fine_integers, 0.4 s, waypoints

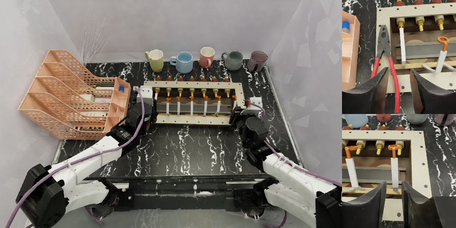R 332 -230 156, 99 0 -16, -1 -100 -3, 24. L 332 143 183, 93 -8 -35, -9 -100 -2, 31. Camera -94 31 847, 51 2 -86, 1 -100 -2
33166,-23027,15616,-23833,410,-20220,2426,33233,14337,18269,25475,-1320,17690,3100

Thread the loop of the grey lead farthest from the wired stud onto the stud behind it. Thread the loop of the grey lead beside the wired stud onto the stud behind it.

33167,-23032,15619,-23839,394,-20227,2432,30939,9841,16259,23127,-721,20132,3078
